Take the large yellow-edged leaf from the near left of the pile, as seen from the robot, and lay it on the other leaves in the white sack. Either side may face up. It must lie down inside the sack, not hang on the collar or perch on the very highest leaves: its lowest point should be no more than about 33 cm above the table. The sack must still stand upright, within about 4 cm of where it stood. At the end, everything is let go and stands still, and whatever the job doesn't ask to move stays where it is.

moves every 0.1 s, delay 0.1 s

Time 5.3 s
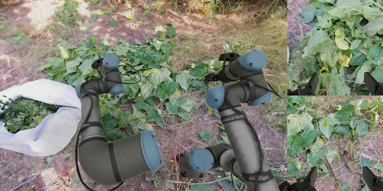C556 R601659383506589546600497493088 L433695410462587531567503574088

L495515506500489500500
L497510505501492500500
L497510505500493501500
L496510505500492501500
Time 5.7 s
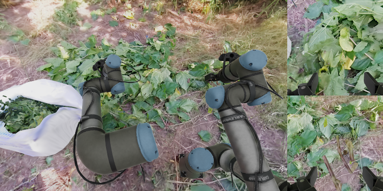C556 R601659383506589546600497493088 L431699412459587527559503581088

L495515506500489501500
L494514506500489501500
L497510505500492501500
L496510505500492500500
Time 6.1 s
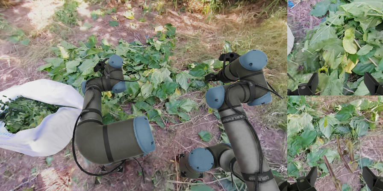C556 R601659383506589546600497493088 L430704413455586522549504587088

L496511505501491500500
L495515506500489501500
L495514506500490501500
L497510504500493501500
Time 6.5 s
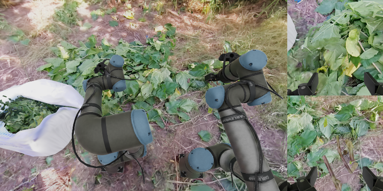C556 R601659383506589546600497493088 L428709415451586516537504593088

L496510504500492500500
L496511504500491501500
L494515506500489501500
L495515505500490501500
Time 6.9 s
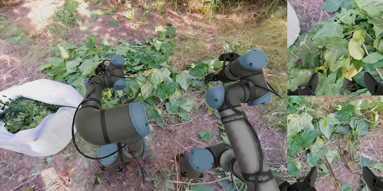C556 R601659383506589546600497493088 L427712417450586511528504596088

L496510504500492500500
L497510504500492500500
L496511504500492501500
L494515505500490501500
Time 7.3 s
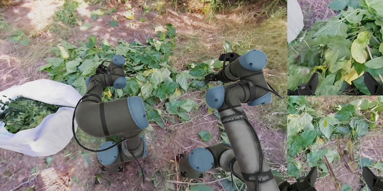C556 R601659383506589546600497493088 L425717418448586505517504598088

L494515504500490501500
L496511504501492500500
L496510503500492501500
L496509503500492501500
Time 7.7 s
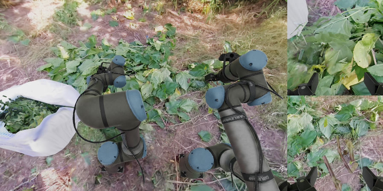C556 R601659383506589546600497493088 L424721419447585500506504600088

L495511503500492501500
L496510502500493500500
L496509502500494500500
L496508502500494500500
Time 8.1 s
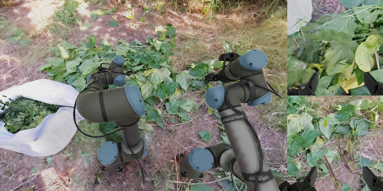C556 R601659383506589546600497493088 L422725420447585495497504600088

L496506502500495501500
L496506501500495501500
L496505501500496501500
L497506501500496500500
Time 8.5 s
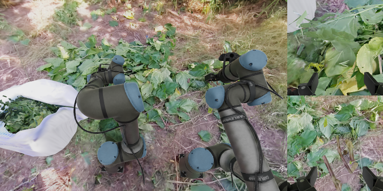C556 R601659383506589546600497493088 L421728420447584491491504599088

L497504501500496500500
L497504501500496500500
L498504500500497500500
L498504500500497500500
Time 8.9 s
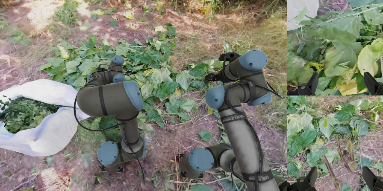C556 R601659383506589546600497493088 L420729421447584489486504599088

L498503500
L498503501500498500500
L498503501500498500500
L498503501
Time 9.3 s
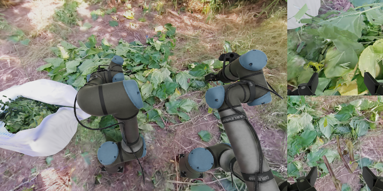C556 R601659383506589546600497493088 L420730421448584487483505599088

L498502500500498500500
L498502500500498500500
L498503501
L498503501501498501500
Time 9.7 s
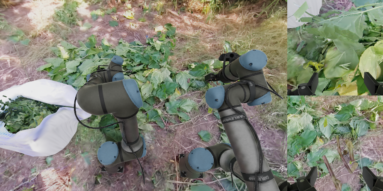C556 R601659383506589546600497493088 L419731421448584486481505598088

L498503501501498501500
L498502500
L499503500499498500500
L499502500
